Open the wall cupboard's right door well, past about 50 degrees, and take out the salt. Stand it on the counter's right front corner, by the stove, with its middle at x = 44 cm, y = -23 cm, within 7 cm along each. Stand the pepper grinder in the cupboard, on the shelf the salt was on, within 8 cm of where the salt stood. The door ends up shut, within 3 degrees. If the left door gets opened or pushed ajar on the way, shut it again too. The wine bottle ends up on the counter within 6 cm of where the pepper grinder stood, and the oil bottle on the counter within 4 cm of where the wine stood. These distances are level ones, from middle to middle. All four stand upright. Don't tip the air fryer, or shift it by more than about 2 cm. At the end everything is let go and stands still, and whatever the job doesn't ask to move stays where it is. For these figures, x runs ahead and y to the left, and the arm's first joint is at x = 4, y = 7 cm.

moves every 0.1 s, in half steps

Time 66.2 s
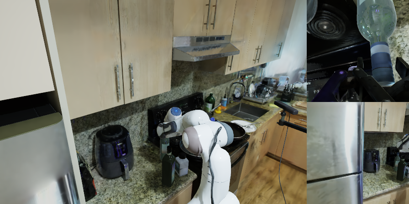C523 R521690561486577562403501478051e557609414

R499500502500500500460
R500502500500500500460
R500502500500500500465
R500500500500500500471
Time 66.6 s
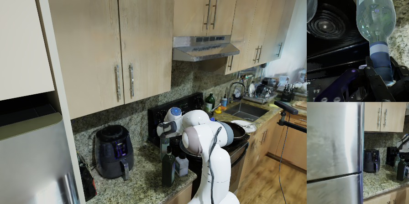C523 R521690561486577562403501478029e557609414

R500500500500500500471
R500500500500500500471
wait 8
R494490492
R487478483
R476468464
R472460454
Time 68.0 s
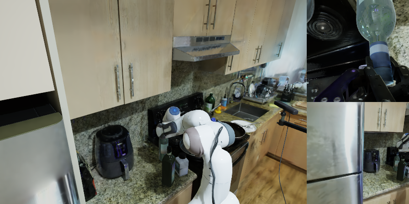C523 R517687557486578561403501477029e557608410

R468466446
R467472444
R465474443
R465472443
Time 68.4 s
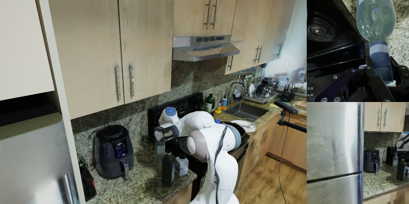C523 R511684547486578561403501477029e559606402

R465474443
R463476443
R465476443
R465476443
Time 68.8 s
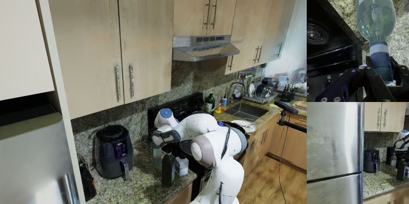C523 R503681533486578561403501477029e561605392

R465478443
R463480443
R465480443
R465478443
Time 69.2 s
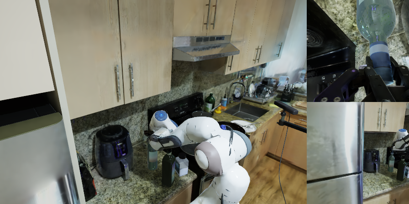C523 R495679521486578561403500477029e562605384

R465478443
R465480443
R465482443
R464482445
